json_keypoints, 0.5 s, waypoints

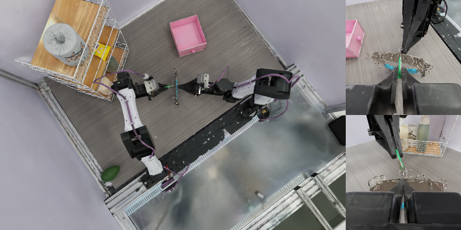R 278 -21 146, 66 74 10, 75 -67 -1, 2. L 312 44 173, -33 -92 -19, -94 34 0, 3. Camera 90 154 1181, 9 -6 -99, -58 -81 0
{"right": {"points": [198.4, -110.2, 133.7, 269.5, -13.7, 145.7, 286.3, -28.7, 145.5]}, "left": {"points": [352.1, 154.3, 195.8, 301.2, 47.5, 172.6, 322.9, 39.7, 172.5]}}

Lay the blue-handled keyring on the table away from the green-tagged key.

{"right": {"points": [198.7, -109.8, 136.0, 270.5, -14.3, 150.7, 285.4, -27.6, 150.6]}, "left": {"points": [351.8, 155.4, 192.6, 301.8, 50.0, 162.8, 320.5, 43.0, 162.6]}}
